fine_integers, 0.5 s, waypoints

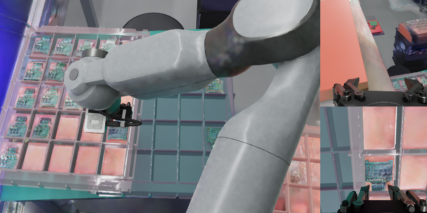R 434 -59 56, 24 -3 -97, 8 100 -1, 38. L 416 321 545, 77 -25 -59, -29 -96 2, 89. Camera 7 -195 902, 48 3 -87, 0 -100 -3
43431,-5926,5618,1148,29003,-286,3799,41643,32100,54455,26464,-3826,13451,8940

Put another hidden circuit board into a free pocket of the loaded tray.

43493,-5897,9308,1203,29008,-298,3876,41643,32100,54455,26464,-3826,13450,8940
